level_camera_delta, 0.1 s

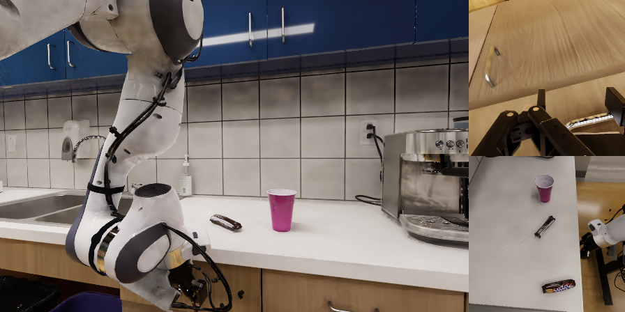R -128 393 577, 9 92 38, -89 -9 45, 64. Camera 444, 0 3 100, 100 1 0

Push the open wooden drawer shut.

R501504509500503501501
